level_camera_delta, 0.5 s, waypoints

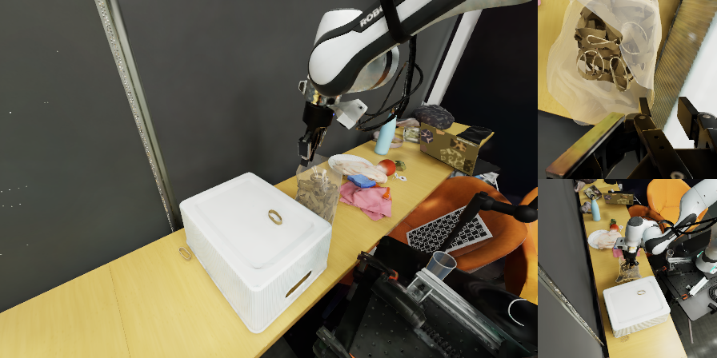R 116 315 559, -8 100 5, -51 0 -86, 32. Camera 586, 1 57 82, 100 -2 0

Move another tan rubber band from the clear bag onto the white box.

R519503541500487499501
